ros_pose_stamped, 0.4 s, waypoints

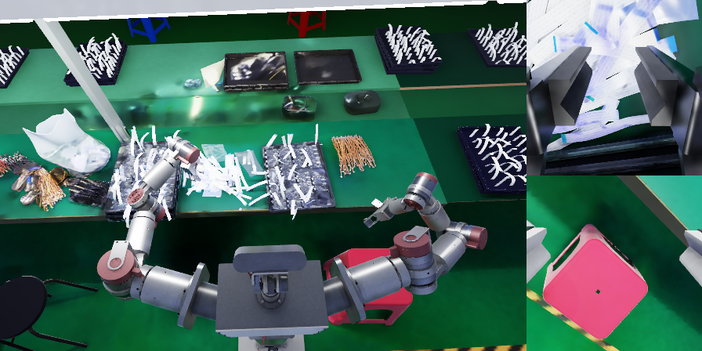R 317 -460 167, 31 3 -95, 63 -76 18, 82. L 598 327 94, 19 -5 -98, -92 35 -19, 29. Camera -189 8 1344, 52 0 -85, -4 -100 -2
right_pose: {position: {x: 0.3165, y: -0.4600, z: 0.1666}, orientation: {x: 0.925, y: 0.345, z: 0.152, w: 0.040}}
right_gripper: {position: 0.0818}
left_pose: {position: {x: 0.5981, y: 0.3273, z: 0.0938}, orientation: {x: -0.564, y: 0.820, z: -0.073, w: 0.063}}
left_gripper: {position: 0.0295}

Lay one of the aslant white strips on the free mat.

right_pose: {position: {x: 0.3165, y: -0.4598, z: 0.1666}, orientation: {x: 0.925, y: 0.345, z: 0.152, w: 0.040}}
left_pose: {position: {x: 0.5639, y: 0.2265, z: 0.0576}, orientation: {x: -0.473, y: 0.875, z: -0.093, w: 0.050}}
left_gripper: {position: 0.0298}
